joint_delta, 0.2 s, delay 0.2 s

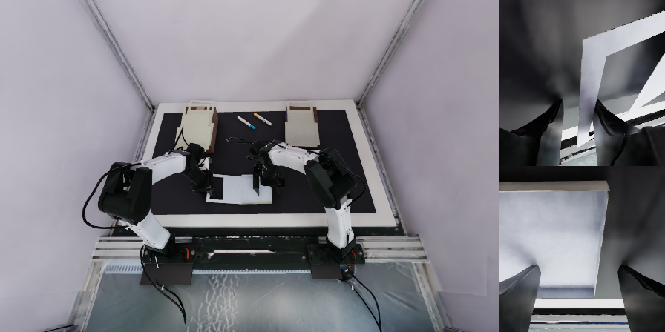R joints 39 118 80 -54 -1 38, 251 -68 16, -4 0 -100, 1 -100 0, 75. L joints -16 100 54 -42 16 -18, 233 182 18, -3 -30 -95, 5 -95 30, 24. Camera -101 -15 855, 49 3 -87, 1 -100 -3

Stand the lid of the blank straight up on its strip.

R500526479516545495501 L430383520466443384499
